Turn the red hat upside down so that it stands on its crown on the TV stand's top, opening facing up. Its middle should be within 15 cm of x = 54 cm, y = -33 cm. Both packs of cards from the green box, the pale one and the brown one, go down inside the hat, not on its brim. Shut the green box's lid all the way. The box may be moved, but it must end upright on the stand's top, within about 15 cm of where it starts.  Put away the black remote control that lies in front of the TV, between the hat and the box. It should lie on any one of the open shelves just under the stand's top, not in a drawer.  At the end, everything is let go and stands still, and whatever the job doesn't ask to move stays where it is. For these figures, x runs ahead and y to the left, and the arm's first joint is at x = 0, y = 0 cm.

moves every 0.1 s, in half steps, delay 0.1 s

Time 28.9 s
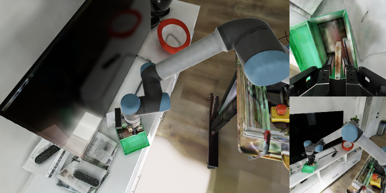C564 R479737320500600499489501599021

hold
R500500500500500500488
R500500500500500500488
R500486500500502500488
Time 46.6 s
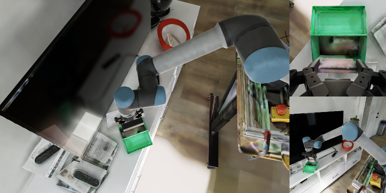C564 R475726324501600500406501466073

R557394624497540501490
R574416662497552501490
R583432687496560500490
R592448702496564500490
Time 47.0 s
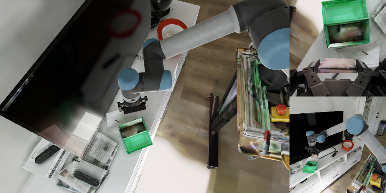C564 R481714337501600500402501481073

R594458710496566500490
R597466714496568500490
R599472715497568501490
R600476717497570501490
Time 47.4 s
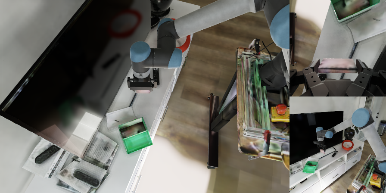C564 R492709363502600498400502508073

R602480716497570501490
R602482716496570503490
R602484716498568504490
R602484716497568505490
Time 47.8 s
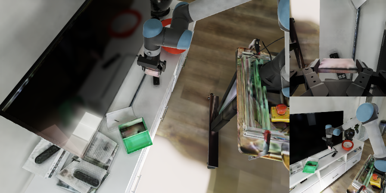C564 R504708389501600496407502536073

R602486716499568506490
R602488716499570506490
R603490715499570506490
R605494715498570508490
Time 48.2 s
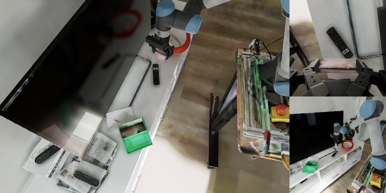C564 R516707416498600496421501561073

R605496715500570509490
R606502714500570509490
R606508714500570509490
R601524705500568509490
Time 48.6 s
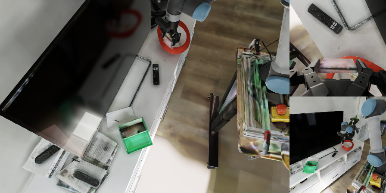C564 R530708445494600497445499584073

R599538697500566509490
R582562659500554509490
R565582626501542507490
R542600581500528504490
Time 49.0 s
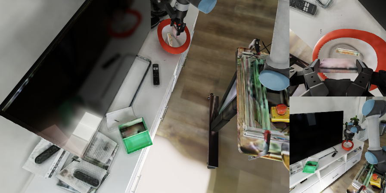C564 R540712465490599499466498594073

R526612546501516503490
R513612522499508502490
R506610510
R503590504
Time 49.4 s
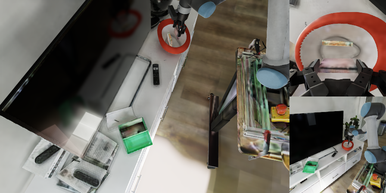C564 R544725473488599500475497597073

R500572500
R501552498
R499536497
R499524497
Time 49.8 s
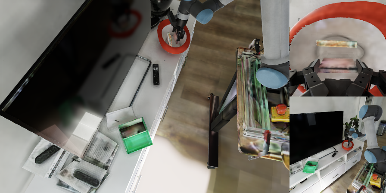C564 R544734473488599500475497597073

R499514497
R499508497
hold
R499502497500500500514
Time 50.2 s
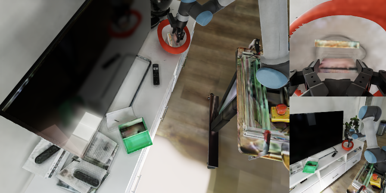C564 R544737473488599500475497597073

R499500497500500500512
R499500497500500500512
R499500497500500500512
R499500497500500500508
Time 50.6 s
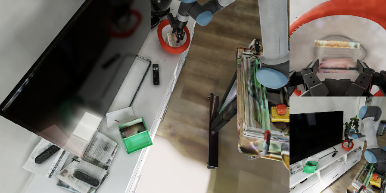C564 R544737473488599500476497597081

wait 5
R502488501
R504474502
R508448502
R510422503
